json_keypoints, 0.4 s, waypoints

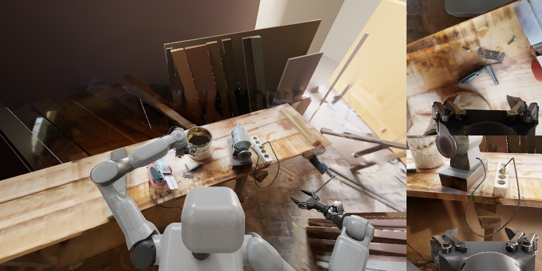R 298 -563 141, 70 41 -58, 50 -87 0, 89. L 528 103 199, 21 -9 -97, -2 100 -10, 89. Camera -85 -23 1144, 65 2 -76, 0 -100 -2
{"right": {"points": [213.7, -612.0, 211.1, 270.6, -515.9, 140.9, 325.5, -610.6, 141.1]}, "left": {"points": [503.0, 113.6, 316.1, 526.9, 157.0, 194.1, 529.2, 48.9, 204.4]}}

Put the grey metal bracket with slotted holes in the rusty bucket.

{"left": {"points": [466.6, 120.9, 161.8, 487.6, 173.2, 42.5, 470.8, 65.1, 42.4]}}
